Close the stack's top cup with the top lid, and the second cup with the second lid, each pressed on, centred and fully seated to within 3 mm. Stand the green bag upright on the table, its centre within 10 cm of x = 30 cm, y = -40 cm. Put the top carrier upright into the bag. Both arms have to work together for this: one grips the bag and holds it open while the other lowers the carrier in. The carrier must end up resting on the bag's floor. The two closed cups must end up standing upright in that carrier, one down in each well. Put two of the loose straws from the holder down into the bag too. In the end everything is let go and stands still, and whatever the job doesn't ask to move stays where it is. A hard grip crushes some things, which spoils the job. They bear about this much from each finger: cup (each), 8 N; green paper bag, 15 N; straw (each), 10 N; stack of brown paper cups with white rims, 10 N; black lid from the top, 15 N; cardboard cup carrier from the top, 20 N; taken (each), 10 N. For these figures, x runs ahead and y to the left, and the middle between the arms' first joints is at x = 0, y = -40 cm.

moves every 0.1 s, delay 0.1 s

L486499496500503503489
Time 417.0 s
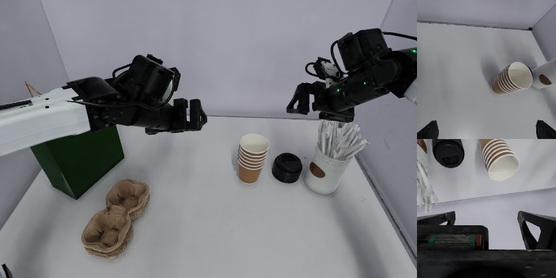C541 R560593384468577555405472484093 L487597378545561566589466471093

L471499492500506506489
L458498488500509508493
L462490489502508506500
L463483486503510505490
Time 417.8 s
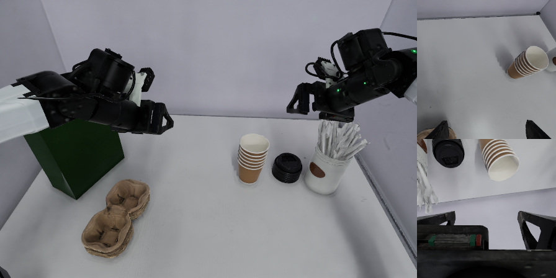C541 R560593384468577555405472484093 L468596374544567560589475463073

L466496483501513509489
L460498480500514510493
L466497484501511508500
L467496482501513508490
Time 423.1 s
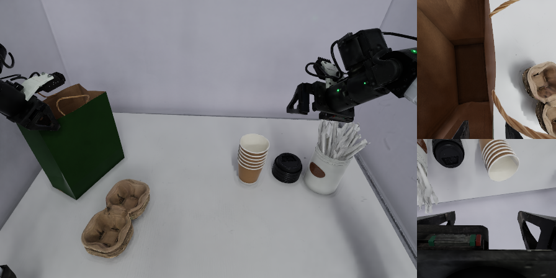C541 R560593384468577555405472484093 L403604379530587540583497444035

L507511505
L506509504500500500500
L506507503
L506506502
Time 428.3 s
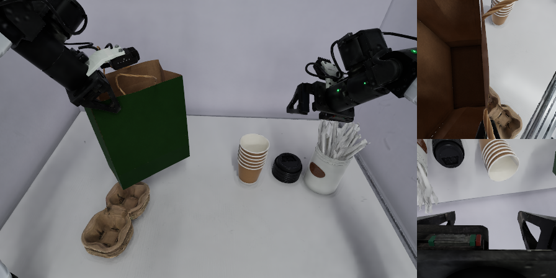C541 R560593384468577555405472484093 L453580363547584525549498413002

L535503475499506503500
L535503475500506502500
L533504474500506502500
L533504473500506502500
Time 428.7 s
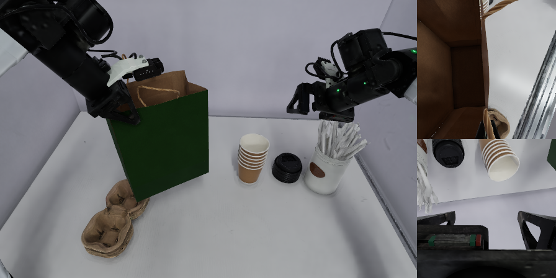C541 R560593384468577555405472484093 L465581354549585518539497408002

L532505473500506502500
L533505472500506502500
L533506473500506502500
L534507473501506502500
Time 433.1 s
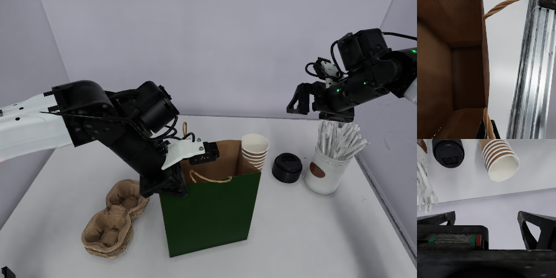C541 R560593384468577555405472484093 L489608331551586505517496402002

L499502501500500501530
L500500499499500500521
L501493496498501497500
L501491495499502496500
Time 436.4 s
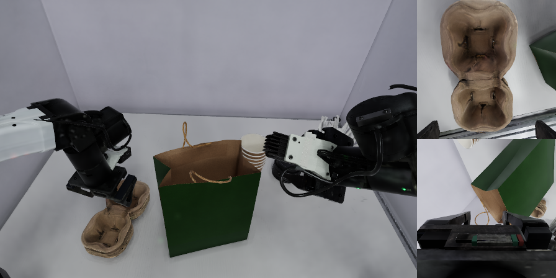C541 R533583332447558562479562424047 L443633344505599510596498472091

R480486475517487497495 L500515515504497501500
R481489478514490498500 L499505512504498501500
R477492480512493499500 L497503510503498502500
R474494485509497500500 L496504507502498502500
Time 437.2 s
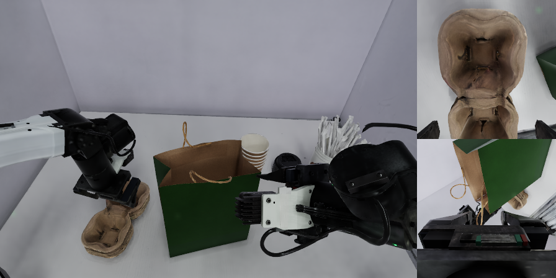C541 R520584317439553559502575434042 L443638347504599513597499475091

R483486495503503506500
R483485495502503507500
R485484496501504508500
R487483498501504508500
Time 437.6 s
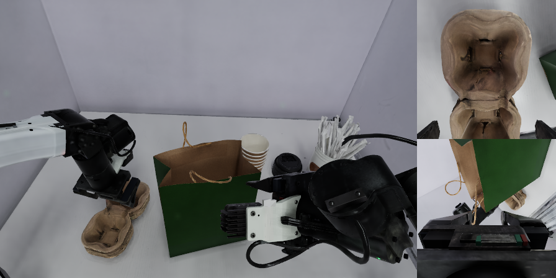C541 R516586315440553560504577436042 L442638348503599513597500475091

R488483497501504508500
R488483497501503508500
R488484497500503508500
R490483498500503508500
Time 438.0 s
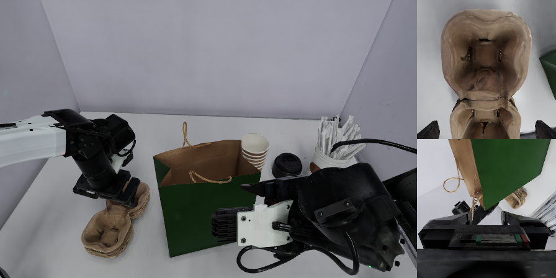C541 R513587314440553560504577436042 L442638348503599513597500475091

R492482500500503508500
R494482500501503508500
R495482501501503507500
R496483501501503507500
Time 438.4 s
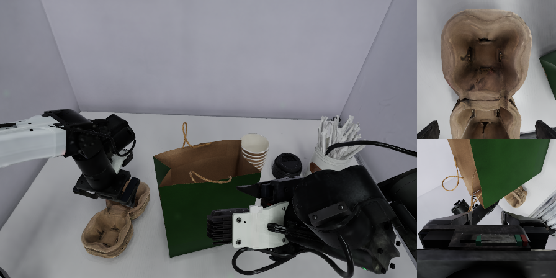C541 R512587313440553560503577436042 L442638348503599513597500475091

R496483501501503507500
R497486500500502506500
R498491500500502504500
R499496501
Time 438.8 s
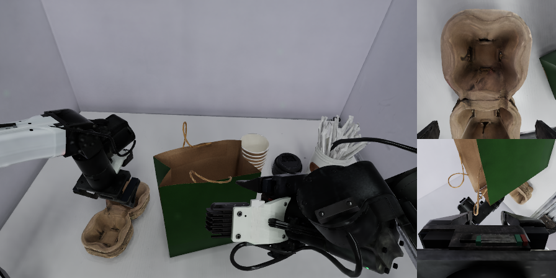C541 R511583313439549562498577436042 L442638348503599513597500475091

hold
hold
hold
hold
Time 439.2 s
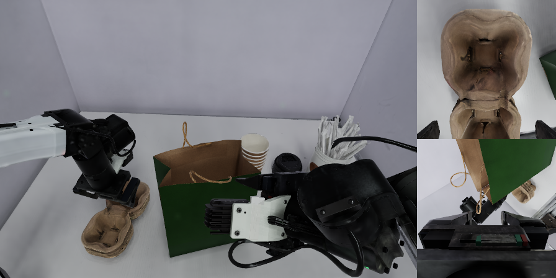C541 R511582313439548562496577436042 L442639348503599513597500475091

hold
L500508500
L500517500
L500522500
L502521503
L504515506503500498500
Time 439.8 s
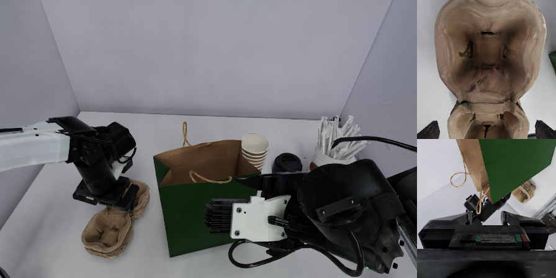C541 R511582313439548562496577436042 L441644346501600510597501475091

L505508508504500498500
L505506507503501498500
L505506507503501498500
L504508505
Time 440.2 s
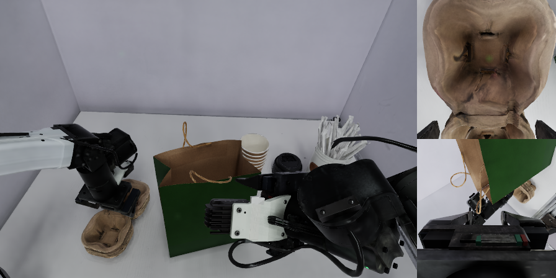C541 R511582313439548562496577436042 L441647346502599511597501475091

L503509504
L503508505
L503506505
L504503505
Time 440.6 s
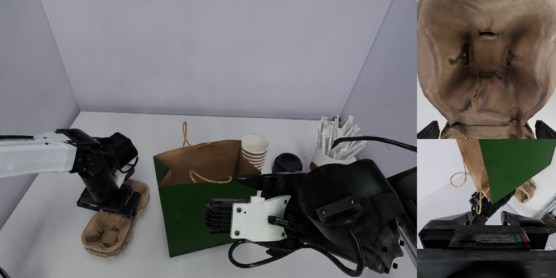C541 R511582313439548562496577436042 L441650346502599511597501475091

L503501505
L503499505
L503499504
L502499503
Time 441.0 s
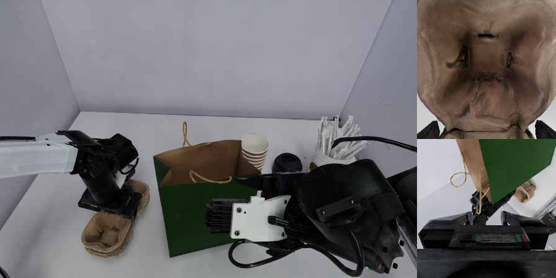C541 R511582313439548562496577436042 L442651347502599511597501475091

L502499503
L502499503
L501499502
hold
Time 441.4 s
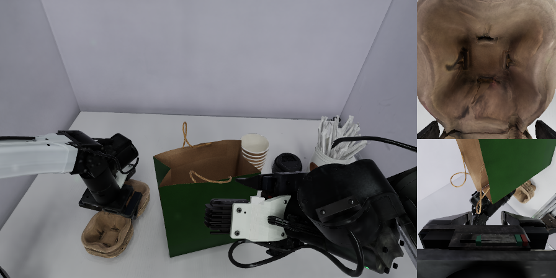C541 R511582313439548562496577436042 L442651347503599512597500475091

L500500501500500500474
L500500501500500500474
L500500500500500500482
hold
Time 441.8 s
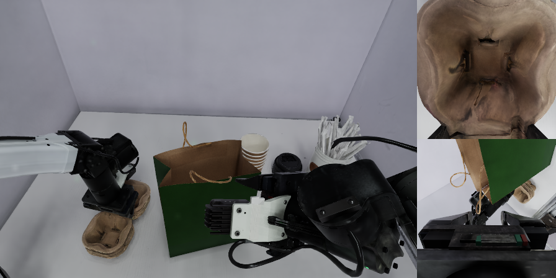C541 R511582313439548562496577436042 L442651347503599513597500475069

hold
hold
L500500500500500500507
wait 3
L500492500
L500485500
L500478500
L500471501
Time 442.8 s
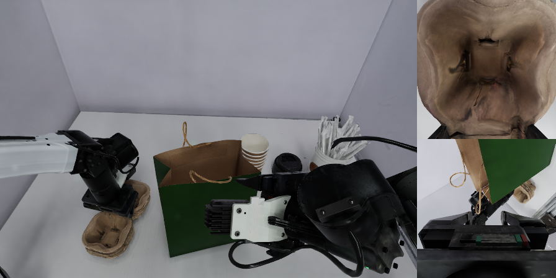C541 R511582313439549562496577436042 L442650347503599512597500475069

L501458501
L499447499
L499436498
L497432495
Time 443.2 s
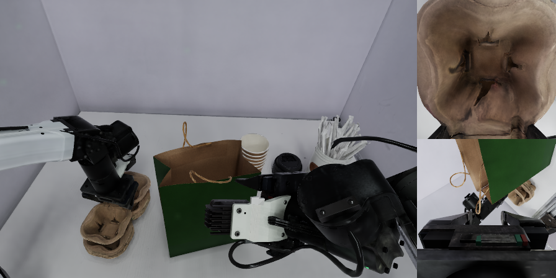C541 R511582313439549562496577436042 L443641349503599513597500475069

L494450492
L492471489
L491488488497500502500
L493493491
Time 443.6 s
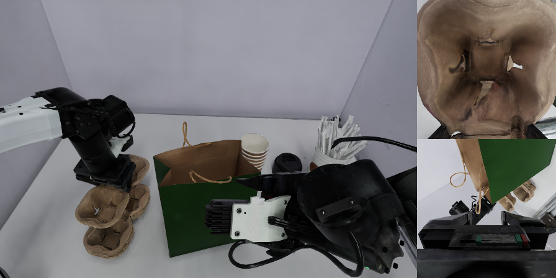C541 R511582313439549562496577436042 L444628349504599514597500475069

L496492495
L498492498
L500492500
L501494501
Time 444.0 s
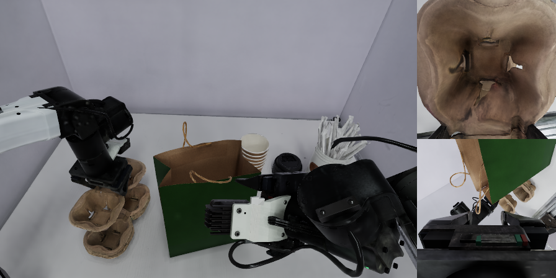C541 R511582313439549562496577436042 L442627347502599511597501475069

L502497502
L501500502
L501501502
hold
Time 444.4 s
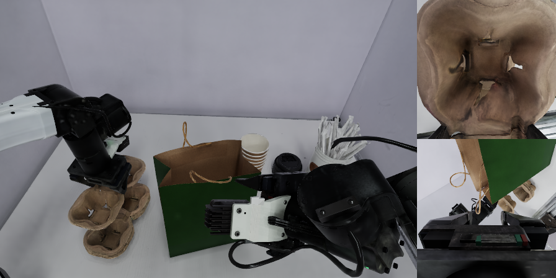C541 R511582313439549562496577436042 L442626347503599513597500475069

hold
hold
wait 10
R495502508499501502500 L500486500502503500500
R489505516498502503500 L500470500504506498500
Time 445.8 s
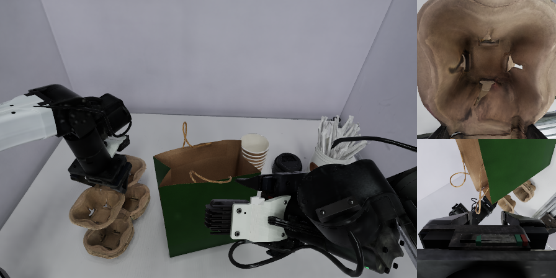C541 R511582313439549562496577436042 L442626348503599513597500475069

R484507523497503504500 L500457499505508497500
R481510523497503503500 L498452495505510497500
R479513518 L495452490505511498500
R480512513 L494452488504512499500
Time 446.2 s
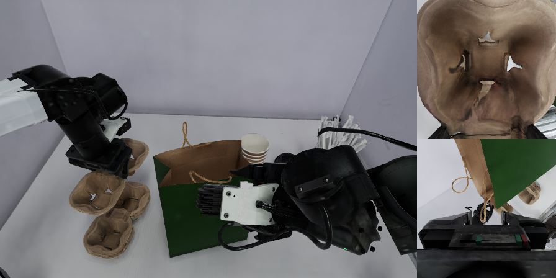C541 R508584319440549563493575434042 L444614351508598520595498469069

R485507509 L499452484505515498500
R490504506 L503453482505519497500
R494503503 L503468482502517498500
R495504502 L507473479502519498500
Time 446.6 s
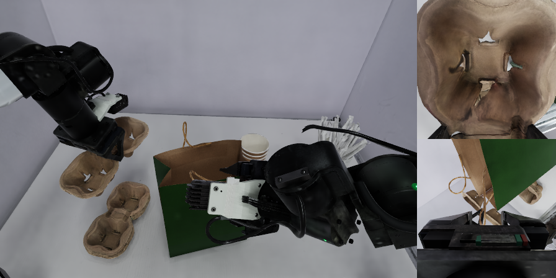C541 R505586321439549562492574434042 L445599351515595527590498457069

R496505503 L513476477502522498500
R496505503 L520475476503526497500
R497506503 L524475475504528496500
R498507502500500499464 L525481476503529496500
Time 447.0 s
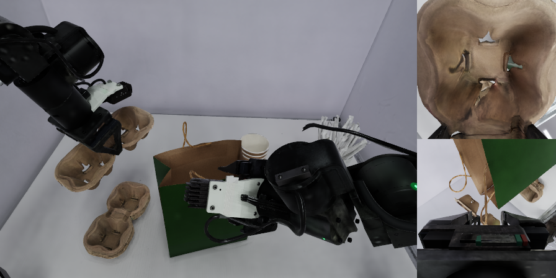C541 R504585322438548562491574434042 L449590348524593529581498441069

R499506500500500499464 L526486476502529497500
R500503500500500499478 L528488477502529497500
L530488476502530497500
L533488477502530496500
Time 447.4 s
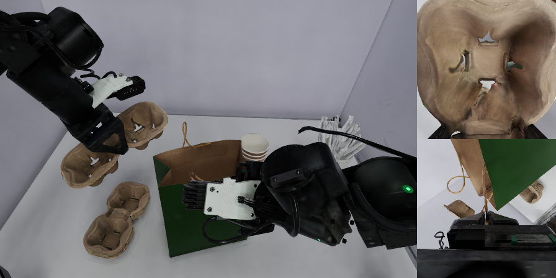C541 R504587322439549562492574434004 L456584343534590526563499423069

L536487477503530495500
L542488482502527494500
L546490485501524494500
L544492488501520494500
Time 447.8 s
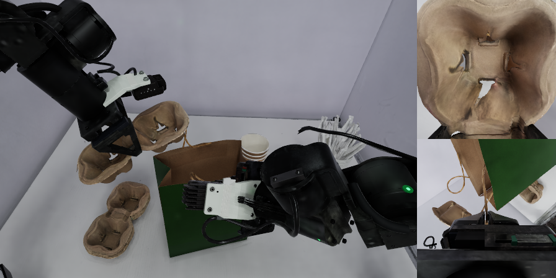C541 R504587322439549562492574434004 L467580340544587520542500409069

L544496493499515495500
L545497496498510495500
L548494500498507493500
L547498503498505493500
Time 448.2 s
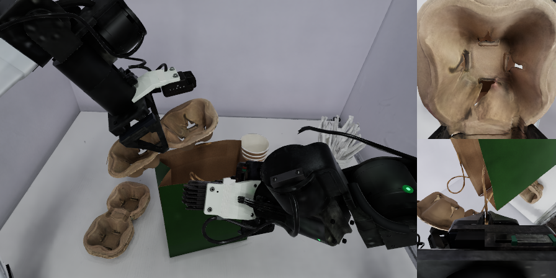C541 R504587322439549562492574434004 L480578341550585516529500404069

L541501503497503494500
L535501503497502494500
L529498501498501493500
L525498500498501493500
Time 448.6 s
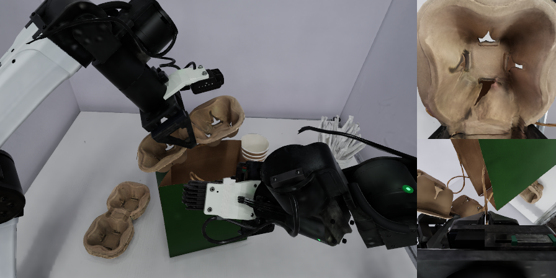C541 R504587322439549562492574434004 L491580345553583514527500404069

L522497500499501493500
L521497501499501493500
L521498501500502493500
L520497501500501494500
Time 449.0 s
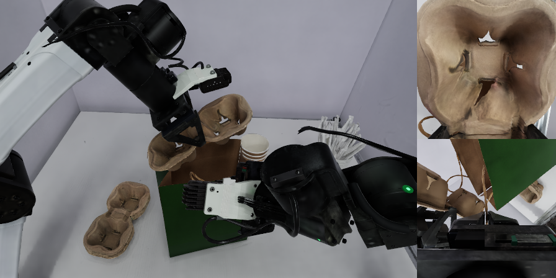C541 R504587322439549562492574434004 L495580347556582515527499404069

L518497501500501494500
L517499501499501494500
L518499501499501494500
L515499499499501495500
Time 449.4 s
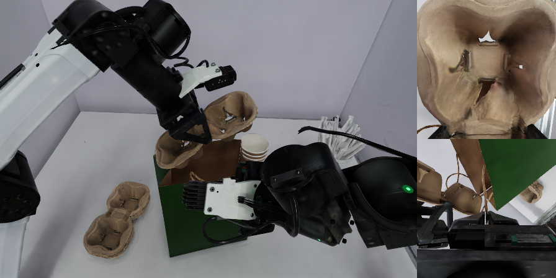C541 R504587322439549562492574434004 L498580349558580516526500404069

L512499497498501496500
L510500496498501497500
L509501496497501497500
L509500496498501497500
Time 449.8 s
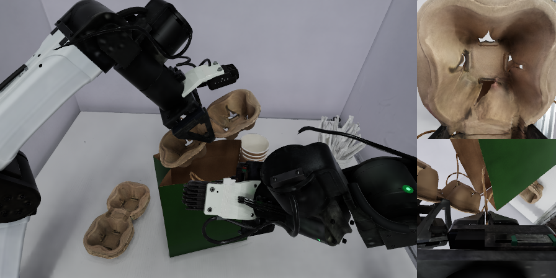C541 R504587322439549562492574434004 L499580350559579516526500404069

L509500495498501497500
L507501496
L505501495
L503498495
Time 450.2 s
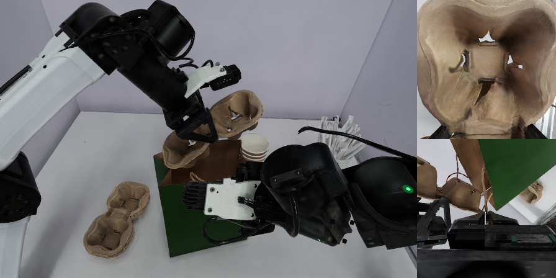C541 R504587322439549562492574434004 L501581350561578515526498403069

L501496496
L499496498
L497496499
L497496499
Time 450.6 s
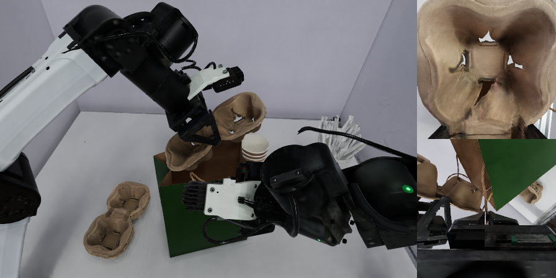C541 R504587322439549562492574434004 L502581349561578514525497403069

L497496499
L497497500
L497497500
L497497500
L498497499
L498497500
L498499500
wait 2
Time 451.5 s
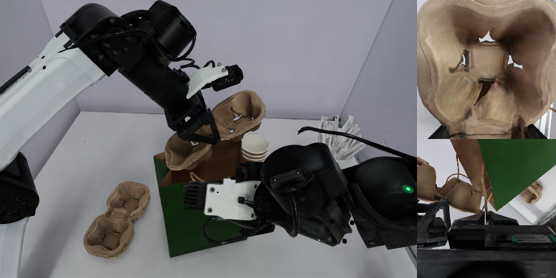C541 R504587322439549562492574434004 L502580349562577514525497403069

hold
L500502501
L500503501
L500502501
L505509505494504497500
L510515509488509493500
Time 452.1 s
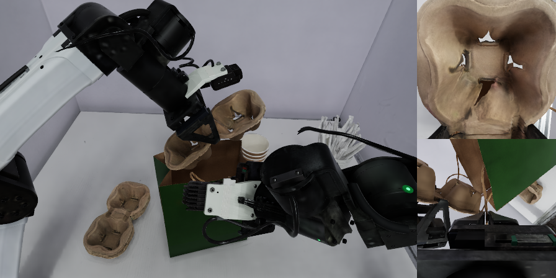C541 R504587322439549562492574434004 L501580348562577514525497403069

L511524505485513489500
L509527503485514485500
R500500499 L506532502491512485500
R501500497 L503521503500508484500
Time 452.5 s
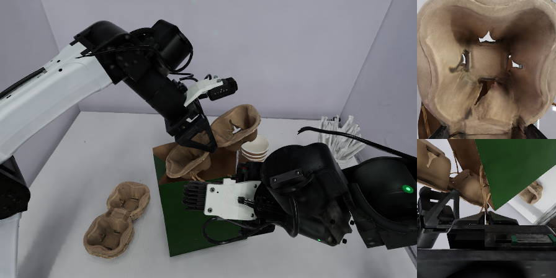C541 R504587322439549562492574434004 L501590349565576497519480404069

R502501492 L501513506510505485500
R503502487 L499513504515503489500
R505503485 L502520503517501493500
R506503484 L503528504518498497500
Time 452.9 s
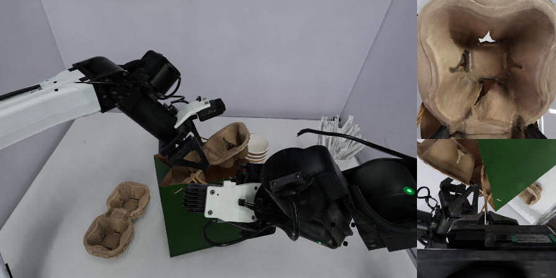C541 R504587321440549563493575434004 L498600348571570496514480403069

R506503485 L505536508515496505500
R507501487 L507542507511495512500
R507500490 L506545508506494520500
R507499493 L503551509501493526500
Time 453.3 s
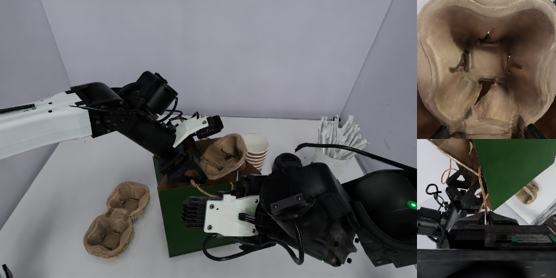C541 R504589317440549563493576435004 L498608347569572505516492402069

R506499495 L500554508497493530500
R506498496 L497550507495493531500
R506498496 L493550504495494530500
R506498496 L491554502495495529500
